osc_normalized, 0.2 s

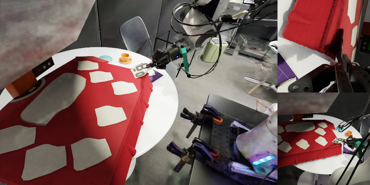R 544 -144 131, 59 66 -47, 30 36 88, 4. Camera 327 446 526, 29 -67 -69, -87 -48 10

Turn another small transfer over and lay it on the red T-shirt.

[0.001, -0.001, 0.122, 0.000, -0.008, 0.003, 1.00]
